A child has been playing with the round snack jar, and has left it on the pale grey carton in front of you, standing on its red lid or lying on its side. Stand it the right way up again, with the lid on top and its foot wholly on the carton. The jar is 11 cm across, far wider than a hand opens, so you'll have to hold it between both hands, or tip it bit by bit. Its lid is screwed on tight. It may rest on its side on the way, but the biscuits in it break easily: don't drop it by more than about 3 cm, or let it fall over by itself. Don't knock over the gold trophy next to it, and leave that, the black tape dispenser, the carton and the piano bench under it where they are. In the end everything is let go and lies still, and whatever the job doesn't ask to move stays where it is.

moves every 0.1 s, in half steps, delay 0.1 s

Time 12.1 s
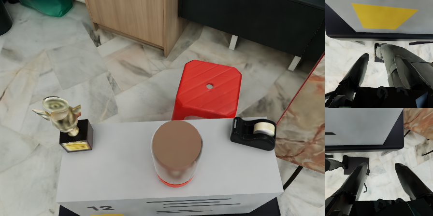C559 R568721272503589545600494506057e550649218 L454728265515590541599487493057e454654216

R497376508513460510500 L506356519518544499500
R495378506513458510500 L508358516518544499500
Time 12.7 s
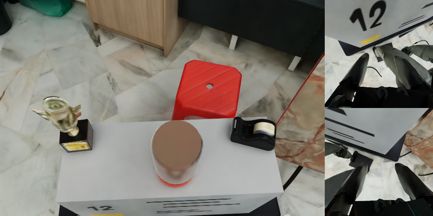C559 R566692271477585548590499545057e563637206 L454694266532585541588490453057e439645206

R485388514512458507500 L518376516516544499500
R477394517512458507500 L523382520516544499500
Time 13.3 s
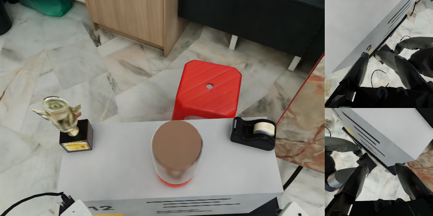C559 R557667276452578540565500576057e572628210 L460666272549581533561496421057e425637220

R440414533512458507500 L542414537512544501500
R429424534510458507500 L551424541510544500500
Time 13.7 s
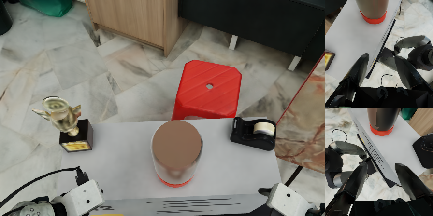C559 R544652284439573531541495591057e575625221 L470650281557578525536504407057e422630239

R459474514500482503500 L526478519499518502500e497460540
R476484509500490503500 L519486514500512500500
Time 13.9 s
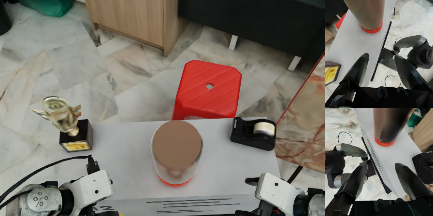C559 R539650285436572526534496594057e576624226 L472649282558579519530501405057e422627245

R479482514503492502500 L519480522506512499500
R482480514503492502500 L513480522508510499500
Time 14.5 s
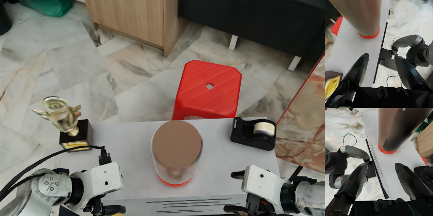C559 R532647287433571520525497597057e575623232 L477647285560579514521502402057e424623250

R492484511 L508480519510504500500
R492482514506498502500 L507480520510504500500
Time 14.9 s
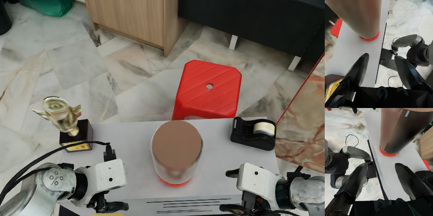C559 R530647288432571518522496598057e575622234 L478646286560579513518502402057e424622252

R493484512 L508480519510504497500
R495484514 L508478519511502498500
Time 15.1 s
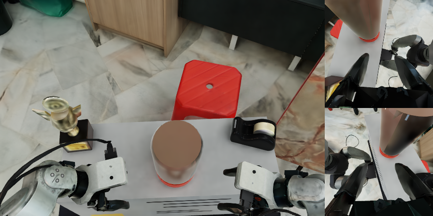C559 R529646288431571517521496598057e575622235 L479646287560579512517502401057e425622253

R496486512504500501500 L507480518511502498500
R498484513 L504480518510502500500e500484507
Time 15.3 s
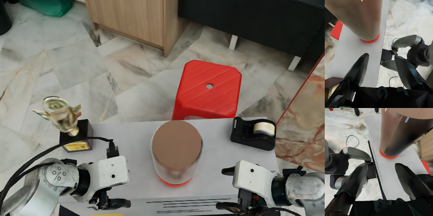C559 R528646288431571517520496598057e575622236 L480645287560579512516503401057e425622254

R498484513506500502500 L504480518508502499500e500484507
R498484513 L506480515507504498500
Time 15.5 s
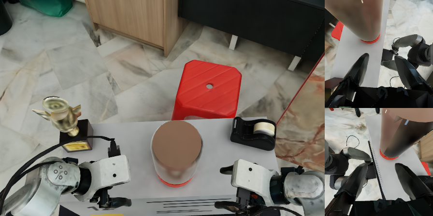C559 R528646289431570516519496598057e575622236 L480645288559579512515503401057e425621254

R496484515506500502500 L506480515508504496500
R496484515 L508478516510502497500
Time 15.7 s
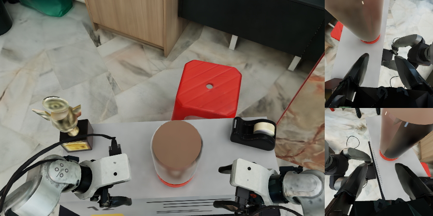C559 R527645289430570516519496598057e574622237 L480645289560579511514503401057e425620255

R498486513504500501500e501488508 L508478516510502497500
R499486514e502486507 L508478516510502497500
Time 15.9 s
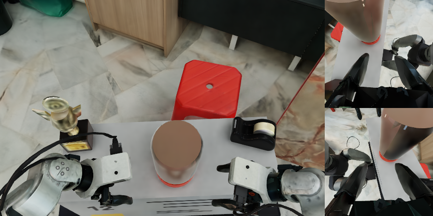C559 R526645289430570515518496598057e574622238 L481645289560579511513503401057e426620255

R496484512506500502500 L505478516510502497500
R496482512506500502500 L507478518510502497500
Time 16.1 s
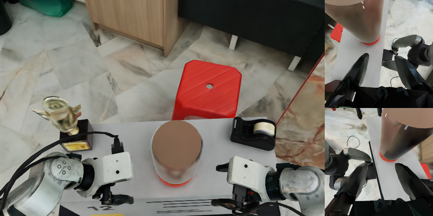C559 R525645290430570514517496599057e574621239 L481644289560579510513503401057e426620256

R500482510506500502500 L504478515510502497500
R502484511 L502480514510502497500
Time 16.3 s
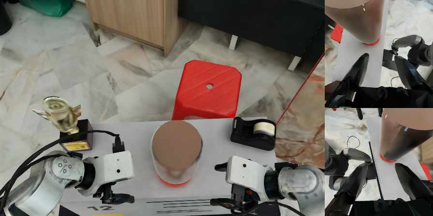C559 R525645290430570514516496599057e574621239 L482644289560579510512503401057e426620256

R503486510 L500480513511500498500
R503486510506502502500 L499480514511500498500
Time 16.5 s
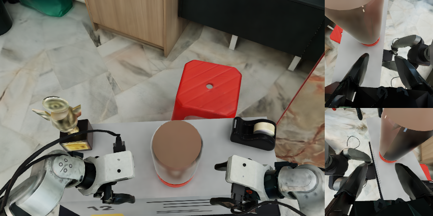C559 R525645290430570514516496599057e574621239 L482644289561579509512503401057e426620256

R503484510506502502500 L499480514510498497500
R501484508 L502482511510500497500
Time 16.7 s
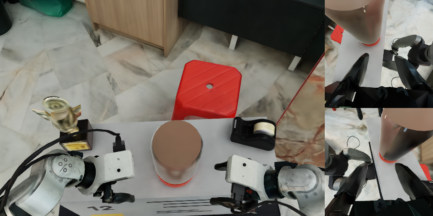C559 R525644291430570515517495598057e574621239 L482643290561579511512505401057e426619256

R502490504 L501488508506500499500
R503496502 L499494504
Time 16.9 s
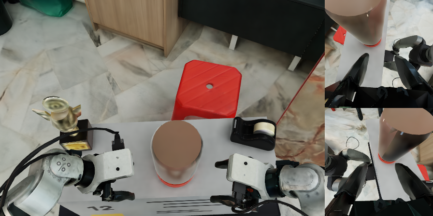C559 R525643291430569516517494598057e574621239 L482642291561578512512507401057e426619256

hold
hold
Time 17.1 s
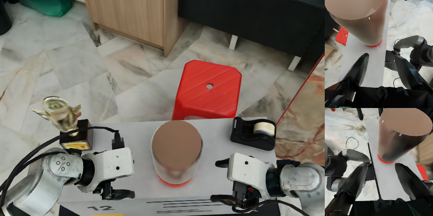C559 R525643291430569517517494598057e574621239 L482642291561578513512508401057e426619257

hold
hold
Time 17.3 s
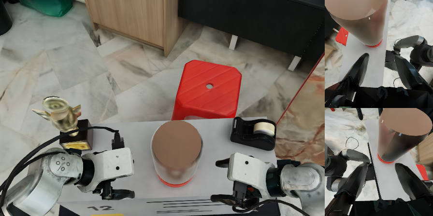C559 R525643291430569517517494598057e574621239 L482642291561578513512508401057e426619257

R500504510500496500500 L503506510500502500500
R499510522500494500500 L504510521501506498500
R498516529500492500500 L508514529503510500500
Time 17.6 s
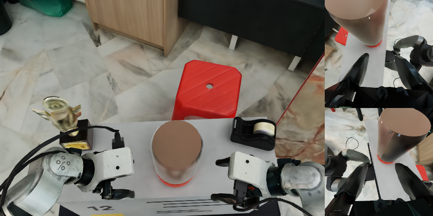C559 R525643293429568516516493599057e573621241 L482642293561578512511507401057e427619257

R501518526501492498500 L509510524503510500500
R499516524501490498500 L510510523503512500500
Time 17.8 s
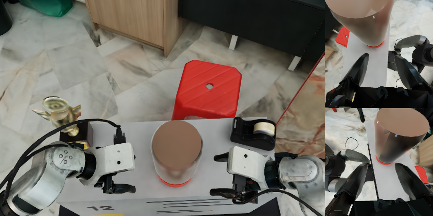C559 R525644295428568514514493599057e572621243 L482643295562578512508508401057e428619258

R498516526501490498500 L511510526503512500500
R495518529501488498500 L511512528504514501500
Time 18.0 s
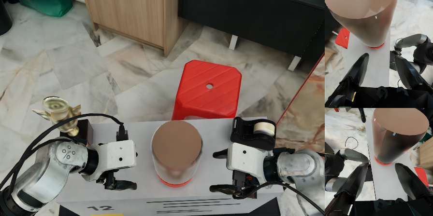C559 R525645298427567513511493599057e571622245 L483644297562577509505508400057e429619259

R497518530501488498500 L510512530504514501500
R498518529501488498500e483490532 L511512528504514501500
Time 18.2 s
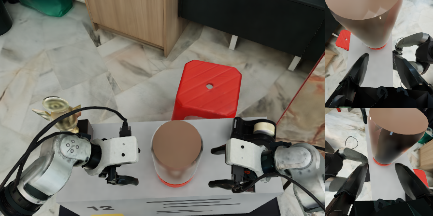C559 R524646300426567510507493599057e569622248 L484646300563578508501510400057e430620261

R497518528502486501500e482486534 L514512528506516499500
R492518524500482503500 L515510526506518499500
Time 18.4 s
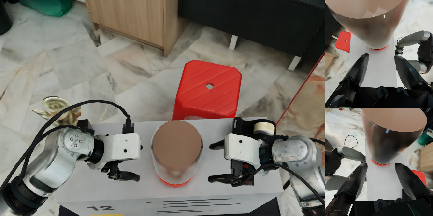C559 R524647303427568509504491600057e567621251 L485647302563577506496511401057e432620262

R487516523500480503500 L517510528506520499500
R489516524502480501500 L517508528506520499500
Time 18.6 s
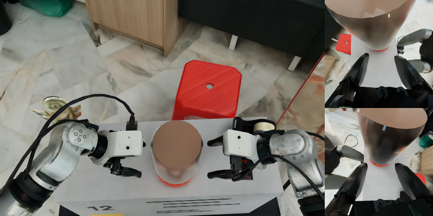C559 R523648305424565504498491600057e565621255 L486648305564577504491512401057e434620264

R494516521501486498500 L513508522506516499500
R491516516501492498500 L517506518506510499500
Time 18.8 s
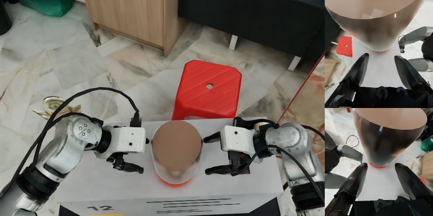C559 R522649308424564501494491599057e562621258 L487649307564577502486513402057e436621265

R482514514500494497500 L525502514503506500500
R478508513501494496500e482484521 L529500512503506500500
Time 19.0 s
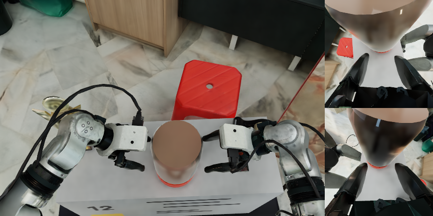C559 R521650309423564500493491599057e559620260 L489650308564577501484514402057e438621267

R477504507501494498500e489484514 L528496506504506498500
R473498499502494501500 L528494499502506497500
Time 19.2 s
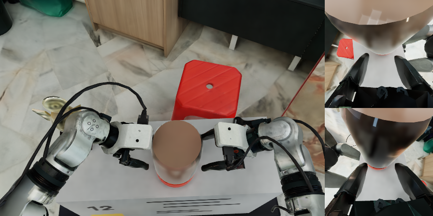C559 R519651309425566499491491599057e558619261 L491651309564577500483514402057e440621267

R470496497502494504500 L529490495502506497500
R468492496503494502500 L529488495502504497500e505488506
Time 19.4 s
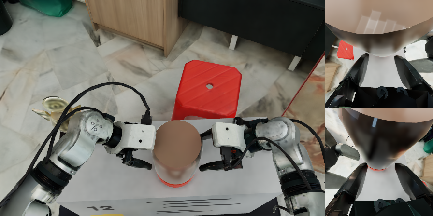C559 R518651309424565498490491599057e558619261 L493650309564576500482515403057e441621268

R470490497502494504500 L525486494504506495500e504488505
R471490495502492504500 L527486491502508494500
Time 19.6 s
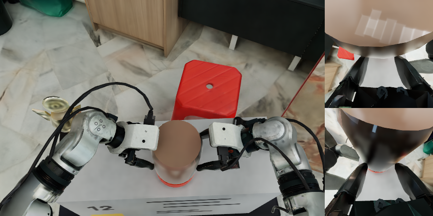C559 R517651309424565499490491599057e558619261 L493650309563577501483515403057e441620268

R468488496504490505500 L532484487502510491500
R465486496504490508500 L535482487503512490500
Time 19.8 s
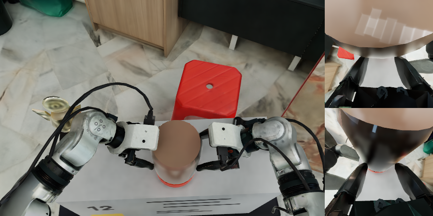C559 R517651309424565499490491599057e558619261 L493651309563577501483515403057e441620268

R464486495504490508500 L537480488503512490500
R461484495506488509500e493488510 L539478485504514488500
R461484495506488509500e493486510 L539478485504514488500
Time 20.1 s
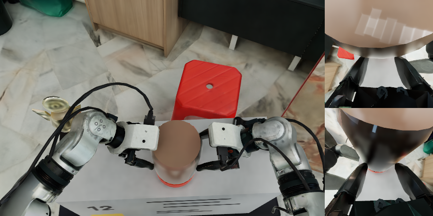C559 R517651309424565499490491599057e558618261 L493650309563577501482515403057e441620268

R459476494506488509500 L541470486504514488500
R461468495506488509500 L540460487504514488500
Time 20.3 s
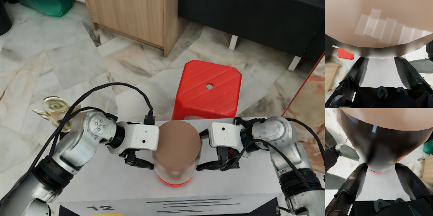C559 R517651309424565499490490599057e559617261 L493650309563577501482515403057e441620268

R458460496506488509500 L540454487504514488500
R460456497506488509500 L540448487505512486500
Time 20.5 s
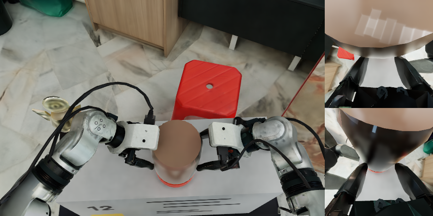C559 R517650309424565499490491599057e559616261 L493649309563577500482515403057e441619269

R458462496506488509500 L540456487505514486500
R460470497506488512500 L540462487507514488500
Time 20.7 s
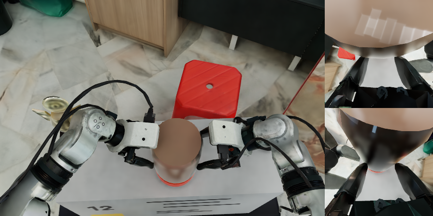C559 R517648309425566498490491599057e559616261 L493648309563577500482515403057e441619269

R460476497506488512500 L541468489507514488500
R460476497507488510500 L541468489507514488500
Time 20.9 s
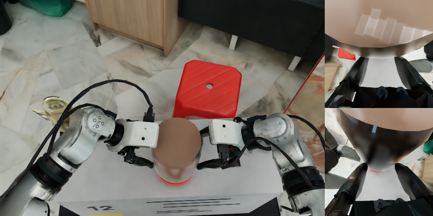C559 R517648309424565498490491599057e559616261 L493648309563577500482515403057e440618269

R461476495507488510500 L541468489507514488500
R460476497506488509500 L541468489507514488500
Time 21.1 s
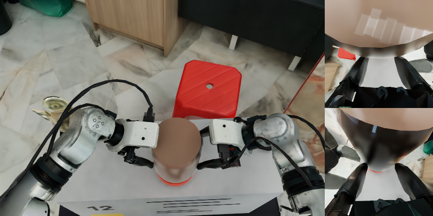C559 R517648309424565498490491599057e559616261 L493647309563577500482515403057e440618269

R460476497506488509500 L541470489507514488500
R461478495506488509500 L541470489507514488500
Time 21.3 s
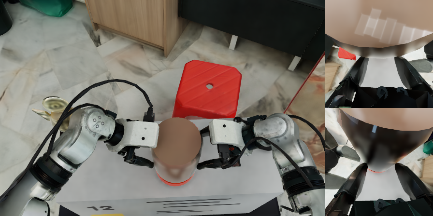C559 R517648309424565498490491599057e559615261 L493647309563577500482515403057e440618269

R461478495506488509500 L541470489507514488500
R460478497507488510500 L541470489507514488500
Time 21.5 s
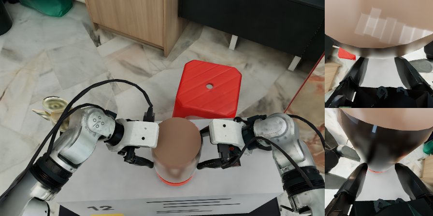C559 R517648309424565498490491599057e560615261 L493647309563577500482515403057e440618269

R454470491516488512500 L540464483515514486500
R446464485526486512500 L540458477526514485500
R440456477538484513500 L536450469539514485500
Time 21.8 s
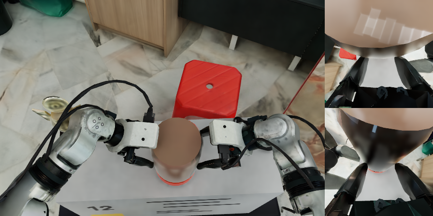C559 R517647309424565502490486598057e562616260 L493647308564577504482520404057e438619267

R439450474546482512500 L533446467546514485500
R439448471552482514500 L535444464552514484500
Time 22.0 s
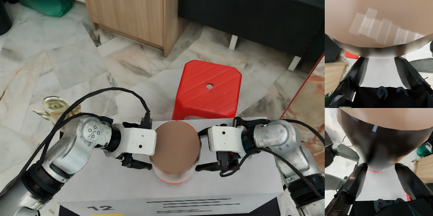C559 R515645307424565508489476596057e565615256 L492645307564576513483530406057e435619265

R440450470555482514500 L535446464554514485500
R441454468555480517500 L536450462554518481500
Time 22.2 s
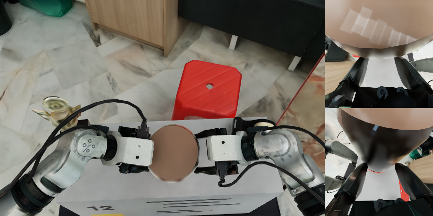C559 R514644306424563516489463592057e568615253 L491643305564574523484542411057e431620261

R443454469554478521500 L536450462554520475500
R445456471553476525500 L538452463553524470500
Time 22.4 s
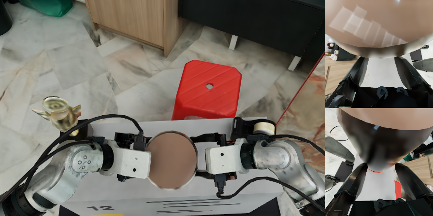C559 R513643304423560522488452587057e570616249 L489643303565569532485553417057e427621257

R446456472555474527500 L538450463554528468500
R451460473555474527500 L539452465554530468500
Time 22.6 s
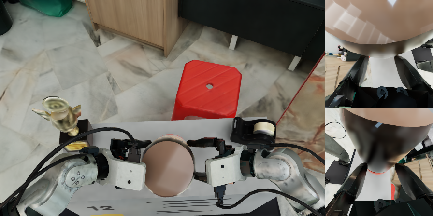C559 R512642302420554527487441579057e571618247 L488643302568562539486564424057e424622252

R452462474554474528500 L541452463554532468500
R455468473552472527500 L539456462551536469500
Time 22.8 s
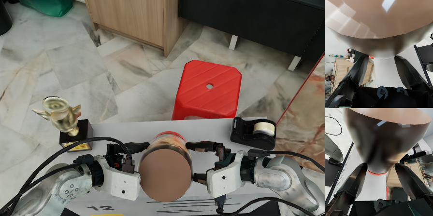C559 R511642301417547531486430570057e572620245 L488643301572554544486574434057e422623247

R455472473549470527500 L537458461551538469500
R458476473549468527500 L536462462551540469500
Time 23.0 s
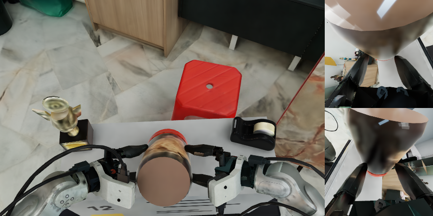C559 R511642301414540532486421560057e571622244 L487643300576545547486582444057e421625244

R459480471548468526500 L535466461550540470500
R463484472546466525500 L535470461546542472500
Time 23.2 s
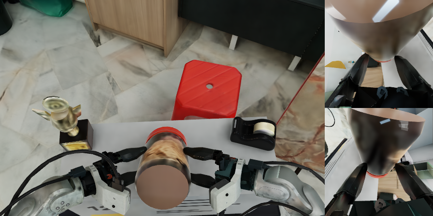C559 R510642300411533532486414549058e569625245 L486643300580536547485589457057e421626242

R463488472545466524500 L533474460543542473500
R467492475543464523500 L532480461542542474500
